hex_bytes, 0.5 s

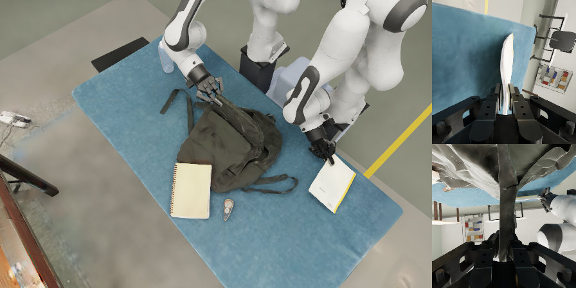R 17 881 644, 63 32 -71, 77 -9 64, 10. L 463 1039 458, 46 46 -76, 42 -87 -27, 10. Camera 1093, 0 89 46, 100 0 0

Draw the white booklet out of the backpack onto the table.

800800800800800800FFF82070E8368C98067B3A65
